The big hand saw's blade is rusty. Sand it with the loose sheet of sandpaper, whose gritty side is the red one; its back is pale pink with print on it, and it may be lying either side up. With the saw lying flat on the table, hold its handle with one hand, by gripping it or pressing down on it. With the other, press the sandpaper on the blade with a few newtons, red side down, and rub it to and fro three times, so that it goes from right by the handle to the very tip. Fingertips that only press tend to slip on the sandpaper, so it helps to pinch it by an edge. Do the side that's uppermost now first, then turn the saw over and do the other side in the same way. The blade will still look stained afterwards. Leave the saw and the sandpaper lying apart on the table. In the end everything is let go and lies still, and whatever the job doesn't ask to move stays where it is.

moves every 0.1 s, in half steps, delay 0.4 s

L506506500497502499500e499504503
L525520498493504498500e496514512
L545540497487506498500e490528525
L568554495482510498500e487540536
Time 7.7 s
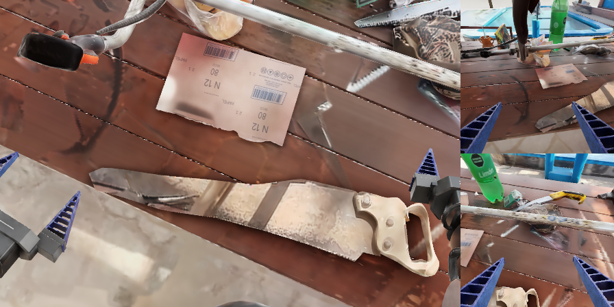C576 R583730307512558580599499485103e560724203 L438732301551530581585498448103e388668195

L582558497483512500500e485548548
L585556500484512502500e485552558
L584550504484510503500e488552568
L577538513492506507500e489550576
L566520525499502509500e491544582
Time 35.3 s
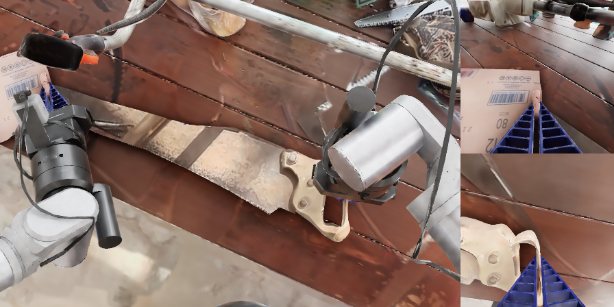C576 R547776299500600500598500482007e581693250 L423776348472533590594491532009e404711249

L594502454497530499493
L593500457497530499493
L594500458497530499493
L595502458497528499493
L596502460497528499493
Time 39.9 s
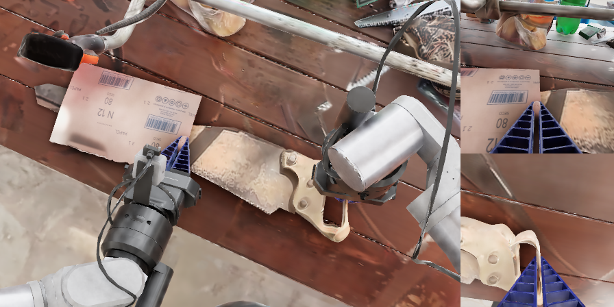C576 R547776299500600500598500482007e581693250 L477773326527533591596490475009e405713246

L397510532496470501493
L395510533499470503493
L395512533499470503493e502502493
L399512533499470503493e505504496
L401510533498470501493
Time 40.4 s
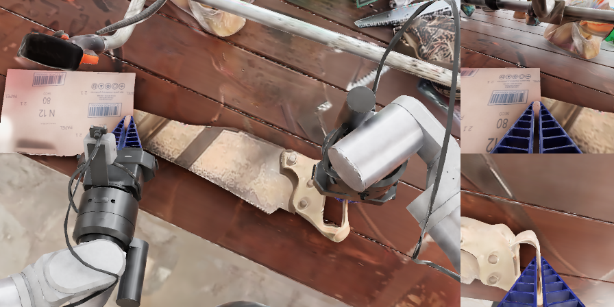C576 R547776299500600500598500482007e581693250 L456774335505534594599490498009e403712245

L408510528498472501493
L417510523498474501493
L441508512498482501493
L462508505498488501493
L489506498498496501493
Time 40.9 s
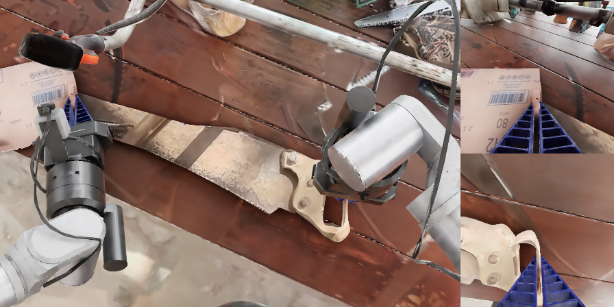C576 R547776299500600500598500482007e581693250 L432776344482534592597491522009e403712245

L507504491500502500493
L538504480500512500493
L562502472497518499493
L583502464497524499493
L594500460497528499493
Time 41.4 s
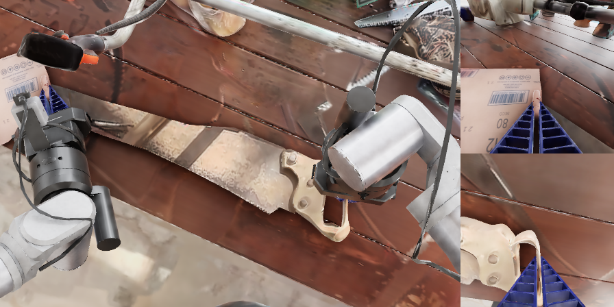C576 R547776299500600500598500482007e581693250 L423776347473533590595491532009e403712246

L598500459497530499493
L598500459499530496493
L594500458497528499493
L594502458497528499493
L598500459497530497493
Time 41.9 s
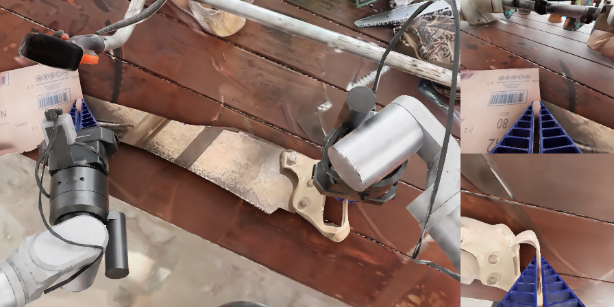C576 R547776299500600500598500482007e581693250 L440775340489533594599492514009e403712244

L600502458497530499493
L600502458497530499493
L600502458497530499493
L600502458497530499493
L600504458497530497493
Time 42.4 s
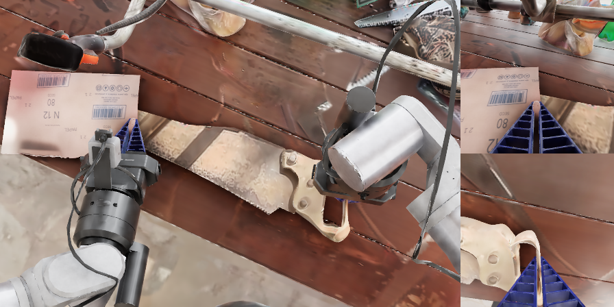C576 R547776299500600500598500482007e581693250 L463774332513533593599492489009e403712244

L598504459497530499493
L594504458498528501493
L592504461497528499493
L593504463497530499493
L582504467498526501493
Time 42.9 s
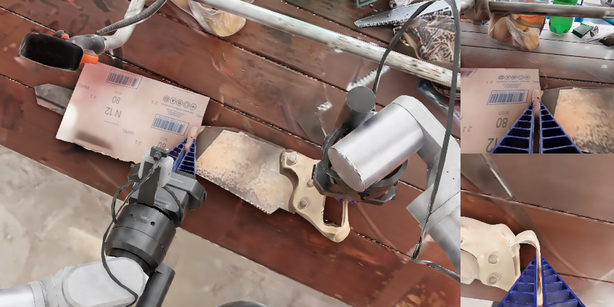C576 R547776299500600500598500482007e581693250 L487773323537533587593492464009e407714246

L572502470498522501493e524510508
L550504478498516501493
L528504488498508501493
L509504497
L503504497
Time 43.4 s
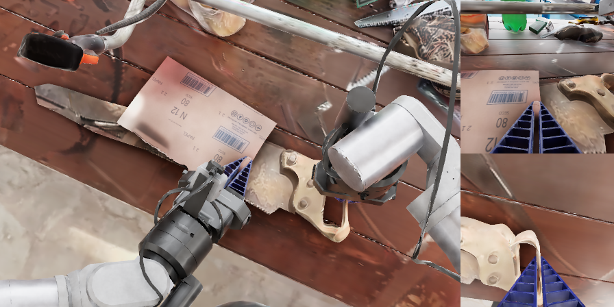C576 R547776299500600500598500482007e581693250 L510773315557533575581491442009e412716251

L499504498
L499504498
L499504498
L499504498
L499504498
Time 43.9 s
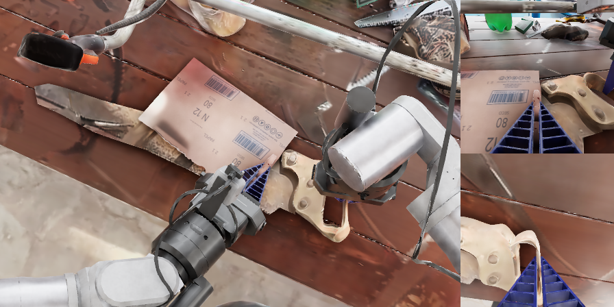C576 R547776299500600500598500482007e581693250 L516773313561534572578491438009e415717251

L499504498
L497504497
L497504497
L499504498
L499504498
L497504497
L489504500501498502493
L480506503501496502493
L452506515498486501493
L428508525498478501493
L409508530499472503493
L399510533499470503493
L396510535501470502493
L393510534501470502493
L393510534499470503493
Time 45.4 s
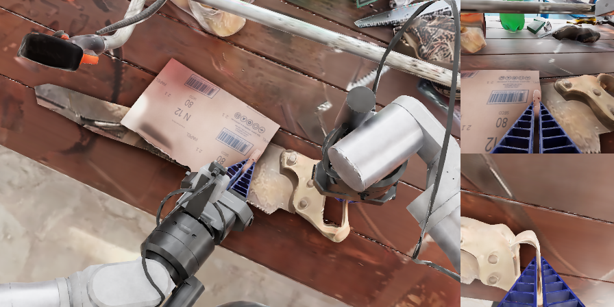C576 R547776299500600500598500482007e581693250 L507773315554533577583490445009e412717249

L393510534499468504493
L397510532499468503493
L398512534499470503493
L394512535499470503493
L393512534497468503493
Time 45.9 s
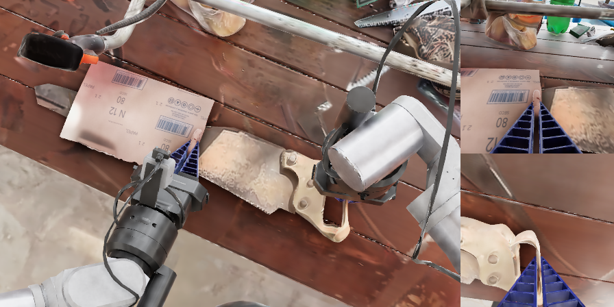C576 R547776299500600500598500482007e581693250 L484773324533533588594490468009e406714244

L395512533497468503493
L395510533499470503493
L395510533499470503493
L395510533499470503493
L398510534499470503493
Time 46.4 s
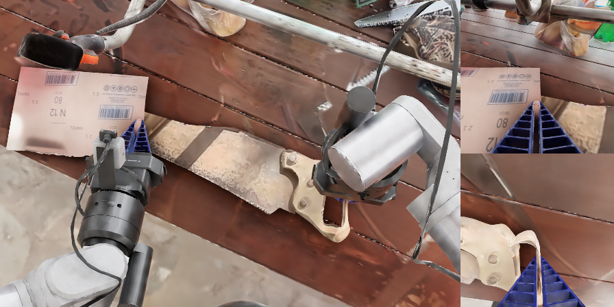C576 R547776299500600500598500482007e581693250 L461774333510533594599490493009e404713242

L398510534499468503493
L408510528498472501493e508506504
L419510524498476501493
L441508514498482501493
L460506508498488501493
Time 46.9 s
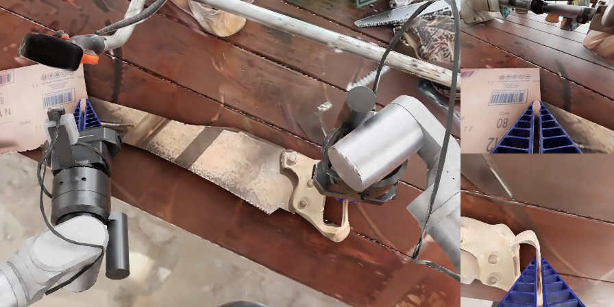C576 R547776299500600500598500482007e581693250 L436775342486533593598491518009e403712243

L489506498500496500493
L507504491500502500493
L538504480498512501493
L562502472497518499493
L583500464497524499493
